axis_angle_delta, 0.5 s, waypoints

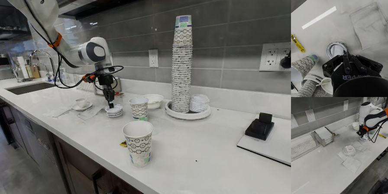R 590 17 48, -8 -16 -98, 36 92 -18, 8. Camera 126 -581 332, 75 58 -32, 59 -81 -7

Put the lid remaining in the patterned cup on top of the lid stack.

position: 0.4 0.2 -1.3; rotation: -0.13 -0.98 0.14 1.1; gripper: 0.2
